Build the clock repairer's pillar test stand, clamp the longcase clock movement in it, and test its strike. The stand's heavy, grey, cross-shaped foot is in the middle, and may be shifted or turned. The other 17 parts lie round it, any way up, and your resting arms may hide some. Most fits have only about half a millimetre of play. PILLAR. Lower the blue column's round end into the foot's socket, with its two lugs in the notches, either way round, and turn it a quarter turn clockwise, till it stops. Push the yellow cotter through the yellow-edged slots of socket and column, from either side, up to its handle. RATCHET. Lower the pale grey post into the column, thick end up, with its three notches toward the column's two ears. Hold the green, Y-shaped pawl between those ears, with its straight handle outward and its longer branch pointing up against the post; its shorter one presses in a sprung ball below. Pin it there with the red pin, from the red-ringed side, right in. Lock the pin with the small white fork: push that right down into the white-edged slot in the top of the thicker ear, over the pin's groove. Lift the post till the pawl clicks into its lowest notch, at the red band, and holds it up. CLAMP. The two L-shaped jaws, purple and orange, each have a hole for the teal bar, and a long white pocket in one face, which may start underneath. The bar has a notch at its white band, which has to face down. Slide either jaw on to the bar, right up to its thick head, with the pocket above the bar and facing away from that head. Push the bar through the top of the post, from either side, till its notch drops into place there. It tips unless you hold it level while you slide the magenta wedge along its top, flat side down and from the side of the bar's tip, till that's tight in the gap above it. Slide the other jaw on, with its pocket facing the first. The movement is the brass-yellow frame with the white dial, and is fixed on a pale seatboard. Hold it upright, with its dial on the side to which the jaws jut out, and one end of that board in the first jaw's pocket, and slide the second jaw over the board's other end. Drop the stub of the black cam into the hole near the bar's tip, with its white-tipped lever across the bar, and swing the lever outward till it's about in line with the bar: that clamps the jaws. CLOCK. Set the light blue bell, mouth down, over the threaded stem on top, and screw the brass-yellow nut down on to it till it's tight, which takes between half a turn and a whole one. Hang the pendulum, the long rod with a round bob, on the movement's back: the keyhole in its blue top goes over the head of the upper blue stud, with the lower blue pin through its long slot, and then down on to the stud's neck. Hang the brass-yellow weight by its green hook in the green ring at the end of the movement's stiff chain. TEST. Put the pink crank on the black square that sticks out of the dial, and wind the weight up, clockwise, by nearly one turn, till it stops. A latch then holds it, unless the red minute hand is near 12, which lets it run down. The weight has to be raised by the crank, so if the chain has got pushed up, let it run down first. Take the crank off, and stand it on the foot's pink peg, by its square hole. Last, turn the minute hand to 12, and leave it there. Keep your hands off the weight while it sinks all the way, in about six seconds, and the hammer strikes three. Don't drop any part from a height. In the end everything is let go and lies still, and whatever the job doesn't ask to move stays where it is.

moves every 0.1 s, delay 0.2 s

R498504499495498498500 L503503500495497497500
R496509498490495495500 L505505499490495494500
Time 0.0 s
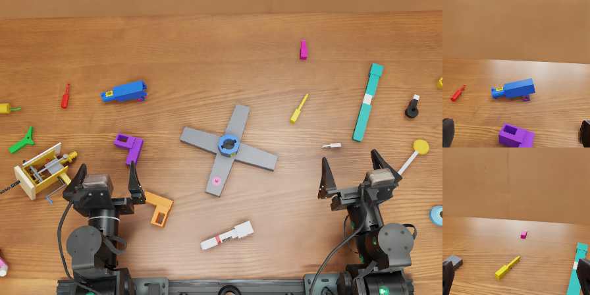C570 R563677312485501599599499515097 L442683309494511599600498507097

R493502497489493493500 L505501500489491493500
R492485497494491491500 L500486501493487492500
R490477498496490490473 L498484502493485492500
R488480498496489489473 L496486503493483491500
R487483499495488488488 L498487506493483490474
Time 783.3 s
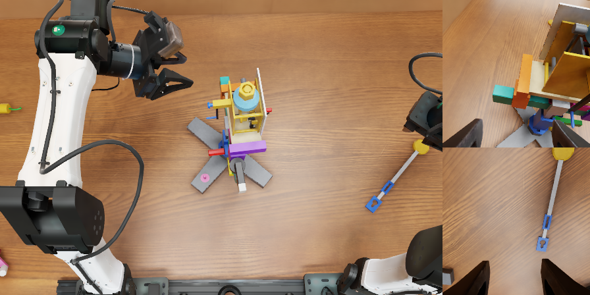C570 R597675322499599513581508442041 L484654345582555517526491404054

R522503519504494500500
R526503521504495500500
R531511521502496501500
R524505518503495500500
R523506518503495500500
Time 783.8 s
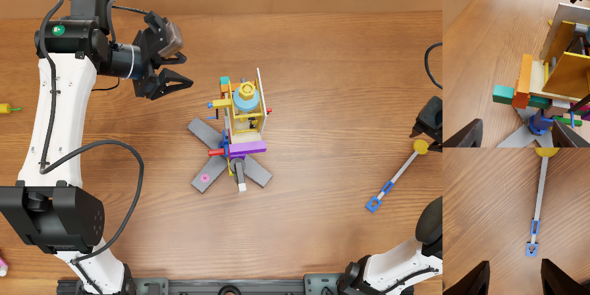C570 R605686323494600501577505437041 L484654345582555517526491404054

R526507521503495500500
R531515520500497501500
R524509516502496500500
R522511516502496500500
R522510518502496499500
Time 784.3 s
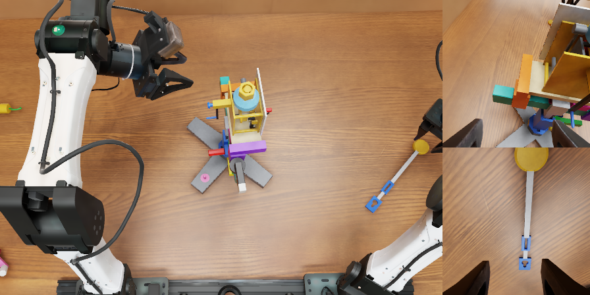C570 R614699325487598489573502431041 L484654345582555517526491404054

R524514519501497500500
R522514516501497500500
R518503515504497499500
R515499515506496498500
R513498515507496497500
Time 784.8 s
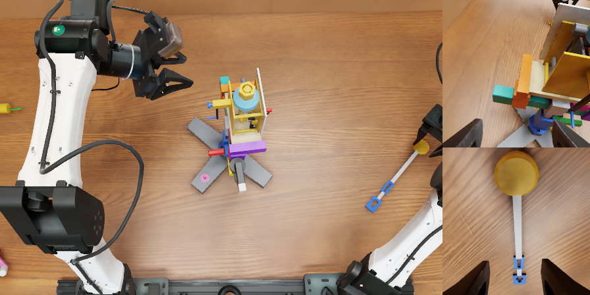C570 R619710326482596479571498429041 L484654345582555517526491404054

R512500515507496498500
R512501515508496498500
R512501515508495498500
R512501515508495498500
R511502513507495498500
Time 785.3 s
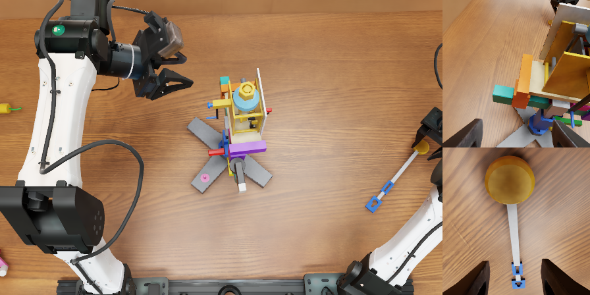C570 R620713326481595476570496428041 L484654345582555517526491404054

R511503513507495498500
R510501512507495499500
R509499511506495499500
R509497511507495499500
R509496512507495498500
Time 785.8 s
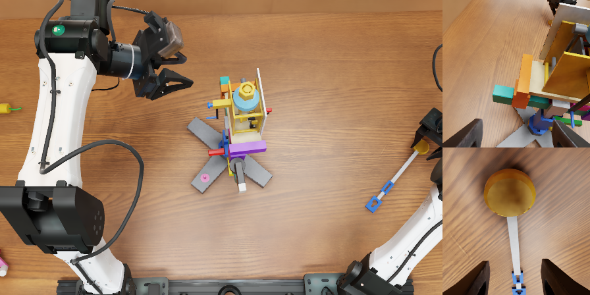C570 R621716327482595476569495428041 L484654345582555517526491404054

R509494512507495498500
R509494512507495499500
R508494511507495499500
R507494510506496499500
R503495507504497499500
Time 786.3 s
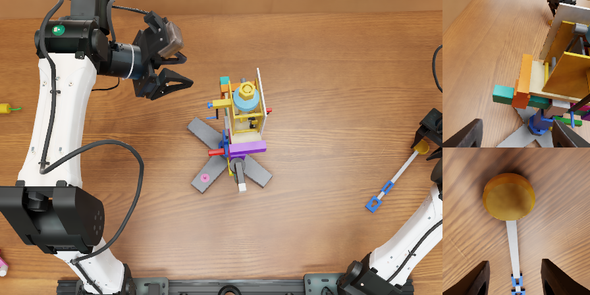C570 R622717327482596477570496429041 L484654345582555517526491404054

R501495505503498500500
R500496503
R500497503
R500498502
R499498501
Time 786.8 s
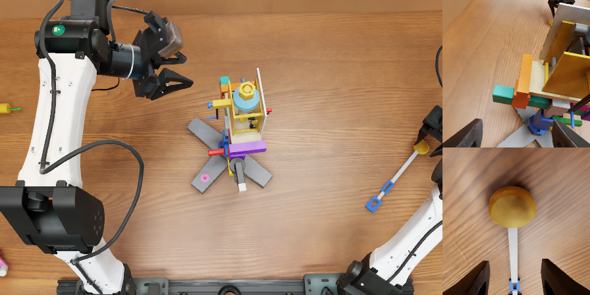C570 R623716329484597480573498431041 L484654345582555517526491404054

hold
hold
R498507499
R497514498501500500500
R495516494
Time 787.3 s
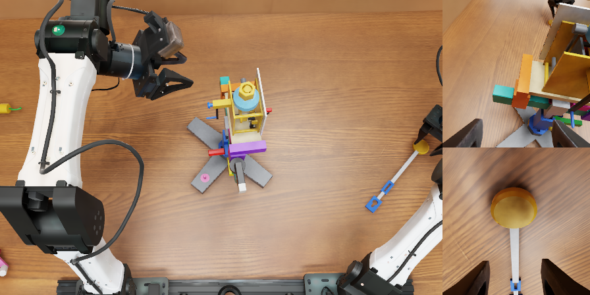C570 R623716330484597481573499431041 L484654345582555517526491404054

R492516490
R493513491
R493512492
R493510491
R493507492
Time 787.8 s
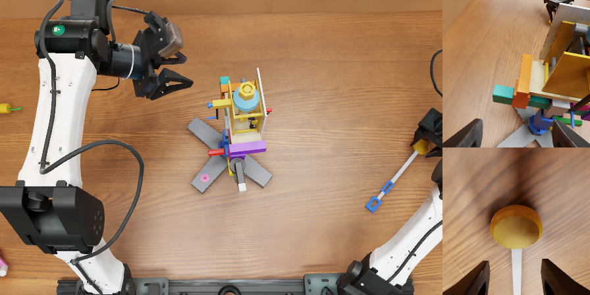C570 R623722330484597483572500431041 L484654345582555517526491404054

R493507493
R494508493
R493509493
R493507493
R493505493
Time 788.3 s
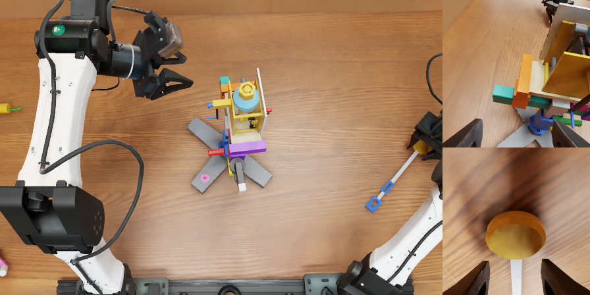C570 R623725329484597483572500431041 L484654345582555517526491404054

R494503494
R494503494
R494502494
R494502494
R495501496
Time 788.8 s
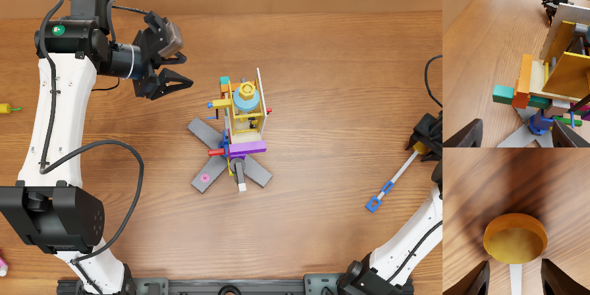C570 R622726329484597483572500431041 L484654345582555517526491404054

R498499499
R498498499
R499498499
hold
hold
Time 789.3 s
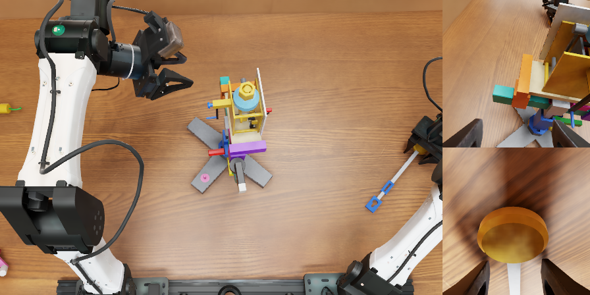C570 R621727327483597481572499431041 L484654345582555517526491404054

hold
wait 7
R500500500501500499460
R500500500500500500460
R500500500500500500486
R501500501500500500493
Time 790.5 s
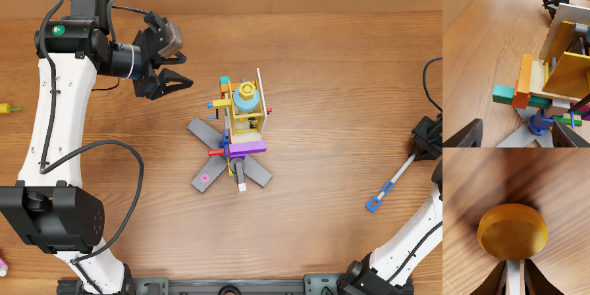C570 R621726327483597482572499431012 L484654345582555517526491404054

R501501502500500499493
R501501501500500500493
R501495500
R501489500
R501483501
R502478503
R503481505
R504487505
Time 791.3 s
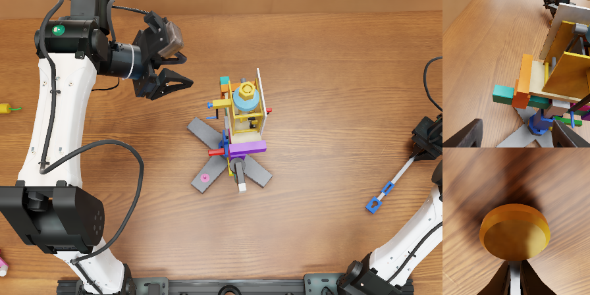C570 R621725326482596480572499431009 L484654345582555517526491404054

R502492504
R501494503
R502494503
R502494502
R502495502
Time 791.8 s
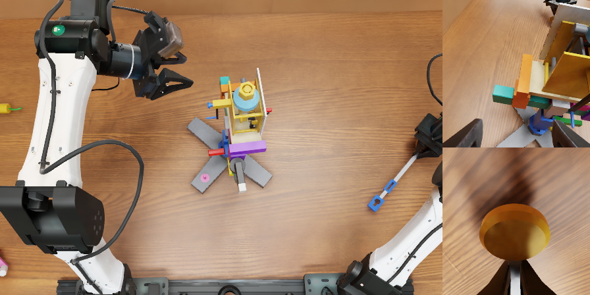C570 R621722327483597481572499431009 L484654345582555517526491404054

R501497501
R500497501
R500498501
hold
hold
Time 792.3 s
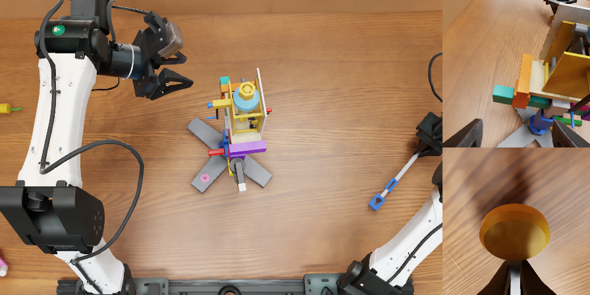C570 R621721327484597482572499431009 L484654345582555517526491404054

hold
hold
R496494499505501499493 L506492488496500497488
R491488498511502498493 L512484477491500494488
R488487496512503499493 L514481471489501492494
R481488493512503501493 L517476464488501490500
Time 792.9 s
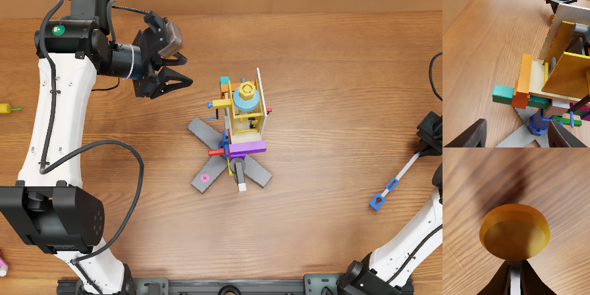C570 R621719328485598485572500431009 L484654344582554516526488404045

R477493491513504503493 L520476459486501488500
R476496490511504504493 L520478460486501489500
R473491491513503505493 L519480458484501488500
R470490491515503506493 L518483456482501488500
R472493491513502506493 L516486461484501489500
